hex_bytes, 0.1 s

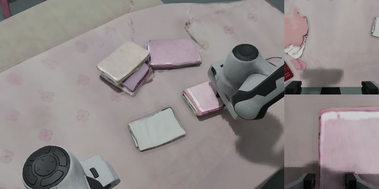R 288 957 565, -1 100 3, -37 -3 93, 39. L -139 711 149, -1 100 2, 83 0 55, 78. Camera 1019, 0 85 52, 100 0 0

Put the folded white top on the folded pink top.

8008008008008008007E9800800800800800800000
